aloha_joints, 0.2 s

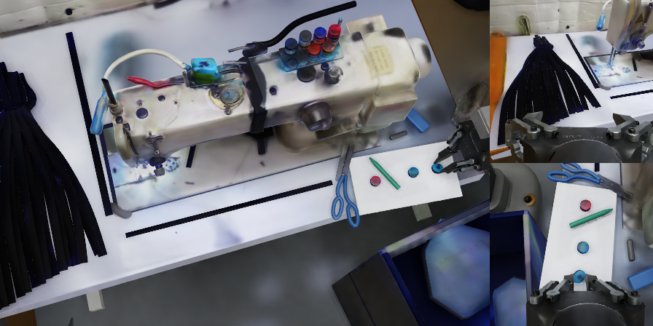R joints -125 -27 48 84 37 13 -44, 386 -415 21, -1 31 -95, 100 3 0, 18. L joints 109 -81 -73 -135 -13 34 45, 298 328 129, 77 -22 -59, -26 -96 2, 103. Camera 168 28 1095, 29 -8 -95, -27 -96 0
[1.897, -1.411, -1.275, -2.355, -0.224, 0.602, 0.787, 1.00, -2.175, -0.468, 0.842, 1.471, 0.638, 0.221, -0.761, 0.17]

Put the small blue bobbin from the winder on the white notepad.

[1.897, -1.411, -1.275, -2.355, -0.224, 0.602, 0.787, 1.00, -2.178, -0.470, 0.843, 1.470, 0.639, 0.221, -0.760, 0.11]
